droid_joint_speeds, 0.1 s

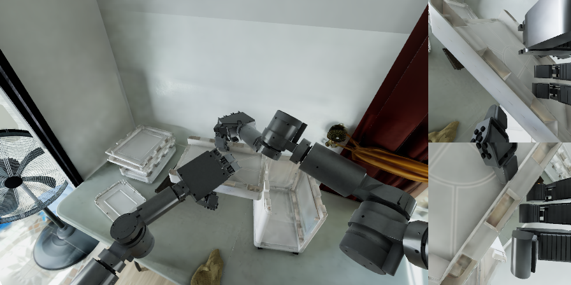R joints -45 109 -139 55 148 41 49, 636 -52 412, -9 7 -99, -97 23 11, 21, tips -62 -73 131, -64 -104 128, -33 -103 110, -6 -90 64. L joints -95 -96 -61 88 -95 -23 -58, 457 -12 416, 32 -6 -95, 83 -46 31, 59, tips -59 78 133, -67 141 126, -46 170 130, -11 105 32. Torso joints 239. Base. Head 0 41. Camera 54 0 931, 76 0 -65, 0 -100 0

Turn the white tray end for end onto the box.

[0.00, 0.00, 0.00, 0.00, 0.00, 0.00, 0.00, 1.00, 0.000, 0.000, 0.000, 0.000, 0.000, 0.000, 0.000, 0.000, 0.000, 0.000, 0.000, 0.000, -0.14, 0.12, 0.10, 0.19, 0.42, 0.11, -0.65, 0.52, 0.000, 0.000, 0.000, 0.000, 0.000, 0.000, 0.000, 0.000, 0.000, 0.000, 0.000, 0.000, 0.000, 0.000, 0.000, 0.00, 0.00, 0.00]
